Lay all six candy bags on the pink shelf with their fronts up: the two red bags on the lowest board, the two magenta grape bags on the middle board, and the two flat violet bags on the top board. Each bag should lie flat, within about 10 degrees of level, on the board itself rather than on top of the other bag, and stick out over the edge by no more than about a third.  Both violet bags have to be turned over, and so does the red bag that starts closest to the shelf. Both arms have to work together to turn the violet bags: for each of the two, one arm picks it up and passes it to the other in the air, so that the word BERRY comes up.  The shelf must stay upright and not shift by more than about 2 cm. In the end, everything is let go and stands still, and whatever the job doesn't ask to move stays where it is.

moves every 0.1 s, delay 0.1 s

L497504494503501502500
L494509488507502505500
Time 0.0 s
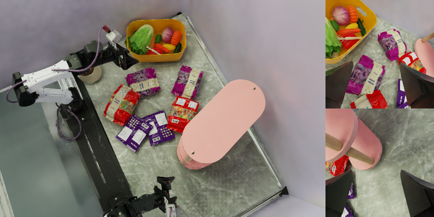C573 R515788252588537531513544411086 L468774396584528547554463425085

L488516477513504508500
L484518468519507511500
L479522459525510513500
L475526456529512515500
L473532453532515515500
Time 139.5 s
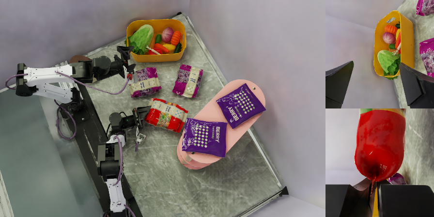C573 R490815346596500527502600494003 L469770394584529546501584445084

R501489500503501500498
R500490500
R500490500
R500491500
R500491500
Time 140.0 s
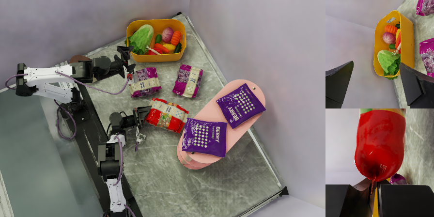C573 R490814346597499525502600496003 L469770394584529546501584445084

R500491500
R500491501
R500493501503494501498
R500494501504488502498
R505497498503483503498
R508499494503479504498
R519499490503488504498
R527499487504497503498
R525497488504502502498
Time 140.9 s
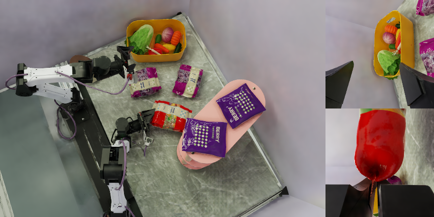C573 R496816343593503536500600494003 L469770394584529546501584445084

R527498484503506501498
R530498480503508501498
R526497481503508501498
R530497477503511501498
R532497474503513500498
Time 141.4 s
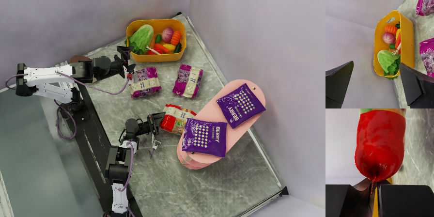C573 R509816338596503526498600495003 L469770394584529546501584445084

R526497477502511500498
R529497475503512500498
R531498474503514500498
R523498480503511500498
R525499478502512500498
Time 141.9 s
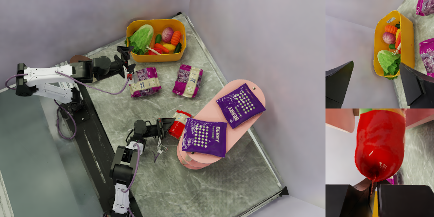C573 R522816328599502510498600496003 L469770394584529546501584445084

R527500478502513500498
R529502477502511500498
R530505476502509500498
R521507481501505500498
R513513485
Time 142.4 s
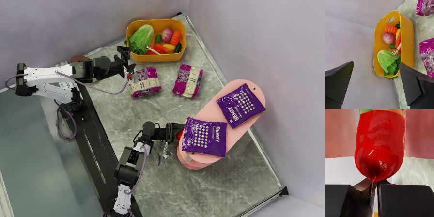C573 R533815319600502496498600497003 L469770394584529546501584445084

R506517490
R503522491
R502525492498497501498
R500526493498497502498
R498524496498497502498
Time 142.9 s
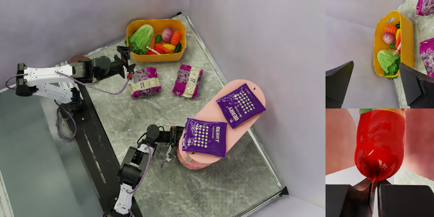C573 R536816316600501494499600500003 L469770394584529546501584445084

R497523498498497501498
R496524498499497501498
R496525498499497501498
R497522498498497501498
R497517498499497501498
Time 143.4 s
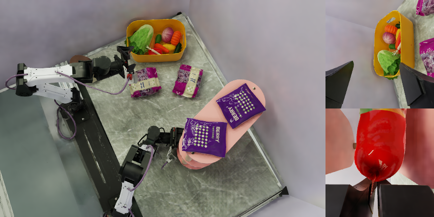C573 R536821316600502494498600499003 L469770394584529546501584445084

R497514498499497501498
R497514498498497501498
R497514498498497501498
R496514498498497501498
R496515498498497502498
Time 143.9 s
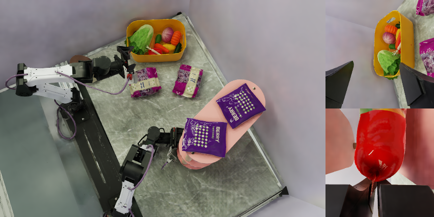C573 R536821316600501495499600501003 L469770394584529546501584445084

R496515498497497502498
R496516498497498502498
R496516498497498502498
R496516498497498502498
R496516498497497502498
R496516498497497502498
R497515498497498502498
R497514498498498502498
R497514497498498501498
R497514498498498502498
R497514498498498502498
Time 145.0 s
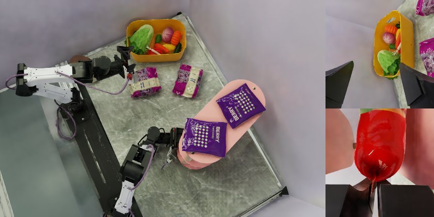C573 R536821316600501495499600501003 L469770394584529546501584445084

R497514498497498502498
R497514498497498502498
R497514498497498502498
R497514498497498502498
R497514498497498502498
R497514498497498502498
R497514497497498502498
R497514498497498502498
R497514498497499502498
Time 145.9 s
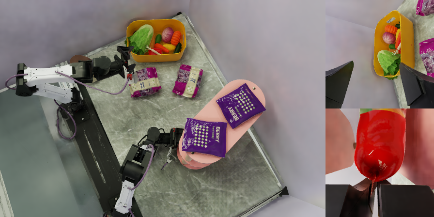C573 R536821315600501496499600502003 L469770394584529546501584445084

R498513498496499502498
R498513498496499502498
R498507498496499502540 L497507498500498501500
R498501499496499502540 L493514495500497502500
R490497501497499502540 L486527491502494505500
R482491505497499501515 L480533488503492505500
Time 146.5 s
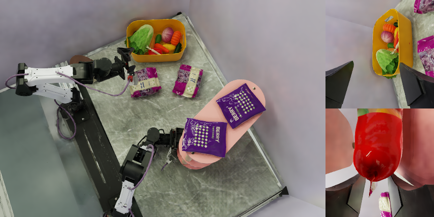C573 R536822315600501496499600501041 L468774393583531546499584446084

R472485508498499501511 L473539486505489505485
R465481511499500500505 L469541486507487504485
R459480512 L467544487509486504472
R458481510 L466545488511486505482
R457477504493500502500 L466544489514487504480
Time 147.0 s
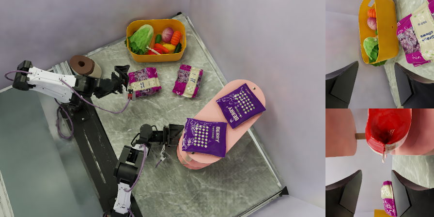C573 R524817320600502500498600500053 L458797383575539554488588454054

R456472500489497503500 L466543489517488504491
R461468489479488506500 L469545490519491504494
R465472478470481508500 L472546491521493504500
R470481468462474510510 L480541495519494501500
R470487467458468510510 L488535498517495498500
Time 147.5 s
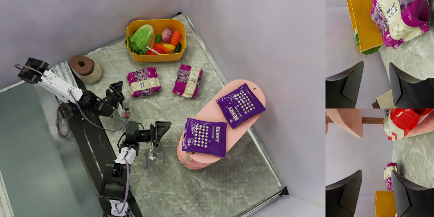C573 R510802318599508514494599486056 L446819376569535563474594476046

R469492465456462508520 L499523503511495494500
R468496461455458506513 L508515505506495491500
R467495456457455500519 L510501504502496490500
R464493454460452496510 L509493503500496490500
R461493453464452491507 L504489505500496492500
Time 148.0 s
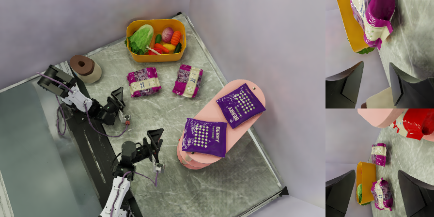C573 R502789305586521546501590456080 L447829376569530566474595485046

R460493454468452488500 L500490506502496495500
R461499461472457487500 L498492507503496498500
R463503466476462487500 L496494507503496500500
R467504477481468489500 L496495507503496500500
R472501484485474491500 L495495507503496500500
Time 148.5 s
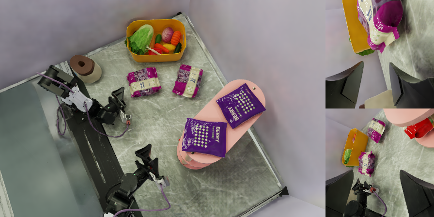C573 R492779288564524573536575444084 L448828375571527565479596483046

R479497492490481493500 L496495507503496500500
R485493498495487495500 L495495508503496500500
R490493501497491496500 L495495508503496500500
R494492501499495497500 L495495507503496500500
R497490500500497497500 L496495507503496500500
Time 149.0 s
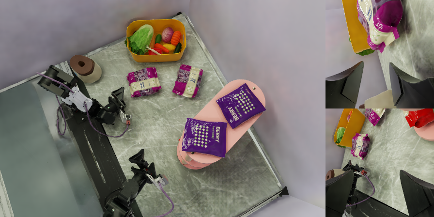C573 R486782285552530580548567443084 L448828375571527565479596483046

R498489500501498497500 L496495507503496500500
R498488501501498497500 L496495507503496500500
R499488501501498496500 L496495507503496500500
R499488501501498496500 L496495507503496500500
R499488501501498497500 L496495506503496500500
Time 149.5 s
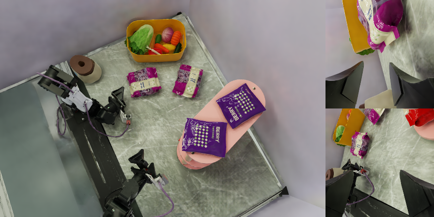C573 R486782285552531580548567443084 L448828376570527566479596483046

R499488501501498497500 L497496505502497501500
R499488501501498497500 L498497503
R499488501501498497500 L500498501
R499488501501498497500
R499488500501498497500
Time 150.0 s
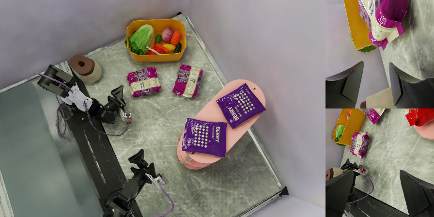C573 R486782285551531580549567443084 L447827377568526569479597484046

R499488500501498497500 L501498499
R499488500501498497500 L501498499
R499487501501498497500 L502498499
R499487501502499497500 L503498499
R499487501502499497500 L503498499
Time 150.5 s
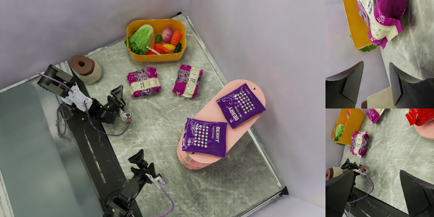C573 R486782285551531580549566443084 L446827378568526569478596485046

R500487501502499497500 L503498499
R500487501501499497500 L503498499
R500487501501499497500 L503498498
R500487501502499497500 L503498498
R500488501501499497500 L503498498
R499488501501499497500 L503498498
R500488501501499497500 L503498498
R500488501501499497500 L507506502499501498500
R500488500501499497500 L511514505
R500488501501499497500 L516520508500503499500
R500488501501499497500 L519523509500505500500
R500488501501499497500 L524516508498507498500
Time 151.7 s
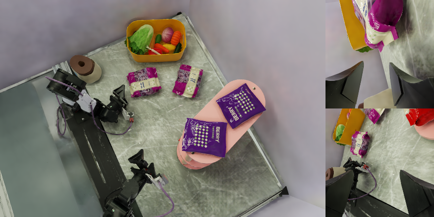C573 R486782285551531580549567443084 L449832381565526571477596486046

R500488501501499497500 L527509508497508497500
R500488501502499497500 L529503507498508497494
R500490501501499497500 L531503506499509499494
R499494501 L526502501499509499495
R499496501 L519501497499508499500
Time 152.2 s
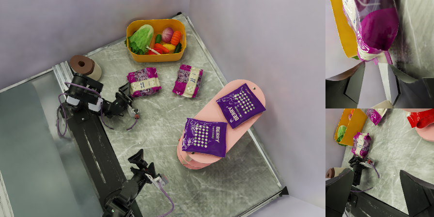C573 R486780285551530581550566444084 L456835385566525570479597485041

R500496500 L512500494499507500494
R500496500 L510501494499507500494
R500496500 L510502495499506500489
R500496500 L510502495499506500492
R500496500 L510502496499505500487
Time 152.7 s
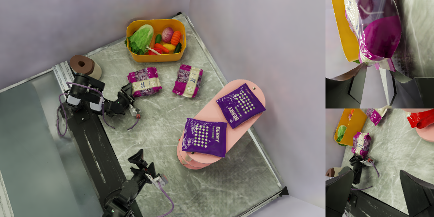C573 R486780285551529581550566444084 L458835385568525569480597485031

R500496500 L510502497499505501492
R499496501 L510502498499505501487
R500497500 L510503498500505501492
R500497500 L509503498500505501488
R500497500 L509503497500504501493
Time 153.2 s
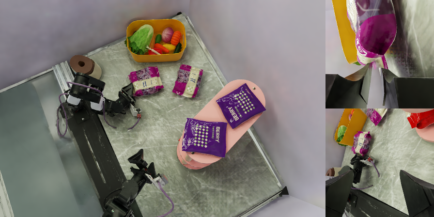C573 R486780285551529581550566444084 L459835386569525568480597485014

R499497500 L509502497499504500487
R499497501 L510501498499504500491
R500497500 L509502498499504500494
R500497500 L508503498500504501495
R500497500 L507503497500505501500
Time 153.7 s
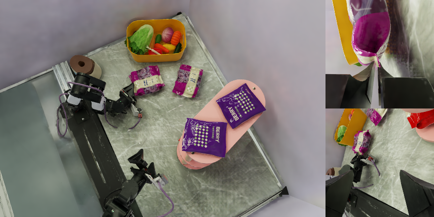C573 R486780285551529581550566444084 L461834386569525568480597485004

R500497500 L506503497500505501500
R500497500 L506503497499505501496
R500497500 L506503496499505501496
R499497500 L506503496499505501497
R500497500 L506504496499505501497
R500497500 L505504496499504501497
R500497500 L506503496499504501497
R499497501 L506503496499505501497
R499497501 L506503496499505501497
R500497500 L505504496499504501497
R500497500 L505504496499505501497
R500497500 L506503496499505501497
R500497500 L505504496499504501497
R500497500 L505504496499505501497
R500497500 L505503496499504501497
R499497501 L506503496499505501497
R500497500 L505504496499505501497
R500497500 L505504496499504501497
R500497500 L505504496499505501497
R499497501 L505503496499505501497
R499497501 L505503496499504501497
R500497500 L505504496499504501497
R500497500 L505504497499504501497
R500497500 L505504496499505501497
R500497500 L505504496499505501497
R500497500 L505503496499505501497
R500497500 L505492496500504500497
R500497500 L505480496501505499497
R499497501 L504463495503505497497
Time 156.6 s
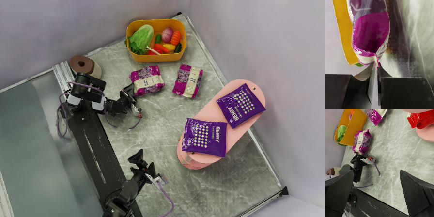C573 R486780285551529581550566444084 L461834386569525568479597486003

R499497501 L504448495505504494497
R499497500 L500441494506504493497
R500497500 L495442494508503495497
R500497500 L492450493508502498497
R500497500 L492456491509502499497
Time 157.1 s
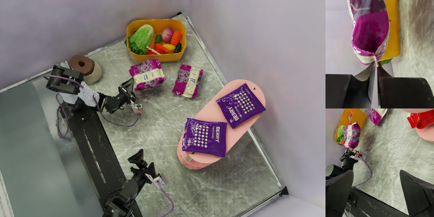C573 R486780285551529581550566444084 L462812386572513568492599490003

R500497500 L495474493507502502497
R500497500 L498487494505502503497
R500497500 L501495495503502503497
R500497500 L503496495502503501497
R500497500 L504494494501503499497
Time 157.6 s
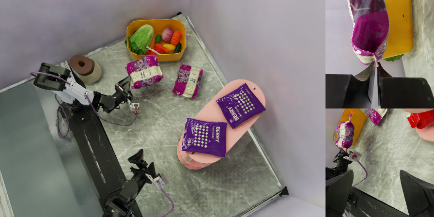C573 R486780285551529581550566444084 L459807385571512569488599495003

R499497501 L504493494501503497497
R499497501 L505493494500503497497
R499497501 L505492494500503496497
R500497500 L505492494500503496497
R500497500 L505492494500503496497
R500497500 L505492494500503496497
R500497500 L505492494500503496497
R500497500 L505493494500503496497
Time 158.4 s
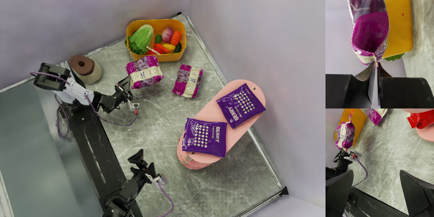C573 R486780285551529581550566444084 L459807385571512569487599496003

R500497500 L505493495500503496497
R500498500 L504494496499502496497
L503495497499502497497
L503496497499502498497
L503496497499502498497
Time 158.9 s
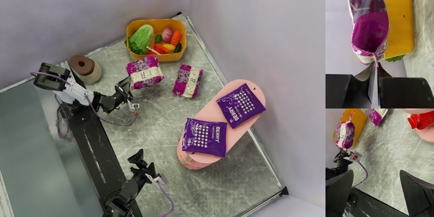C573 R486779285551529581551566444084 L460806384572511569488599497003

L503496497499502498497
L503496497499502498497
L503497497
L503497497
L503498498
L503499498
L503499499
L509494496500506499497
L515489494499510498497
